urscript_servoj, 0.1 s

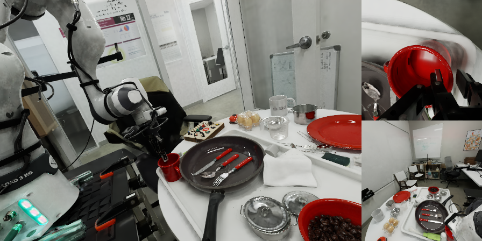R joints 55 37 -20 -147 -10 175 40, 339 169 78, 3 -25 -97, -13 96 -25, 27. Camera 241 -483 450, 30 89 -34, 87 -40 -28
servoj([0.9615, 0.6435, -0.3518, -2.5666, -0.1659, 3.0466, 0.6996])
rq_move(178)

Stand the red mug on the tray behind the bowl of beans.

servoj([0.9674, 0.6730, -0.3517, -2.5494, -0.1654, 3.0566, 0.7035])
rq_move(255)
